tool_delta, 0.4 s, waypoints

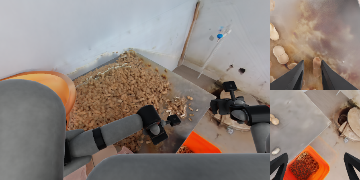R 424 528 409, 12 69 72, 98 -18 1, 89. L 107 603 274, 29 95 11, 36 0 -93, 27. Base. Camera 616, -1 72 69, 100 1 0

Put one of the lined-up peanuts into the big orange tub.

R500500500500500500500 L500501500500500500491 B500500500
